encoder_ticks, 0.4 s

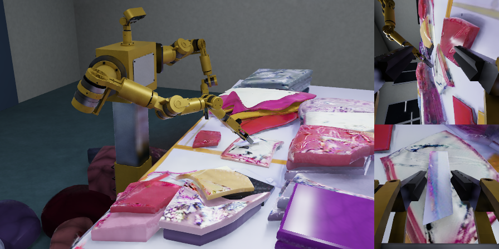R joints -31 109 45 -32 23 44 6, 533 210 76, 47 55 -70, 77 -64 1, 45. L joints 52 -9 27 -91 152 75 -104, 234 435 126, 36 -90 -24, -10 22 -97, 70. Camera 903 -1735 877, -32 88 -34, 94 35 0
1695,3284,2563,1683,2314,2547,2119,45,2635,1941,2358,1018,3776,2900,865,70

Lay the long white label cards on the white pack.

1693,3287,2564,1693,2312,2538,2115,33,2635,1941,2358,1018,3776,2900,865,70
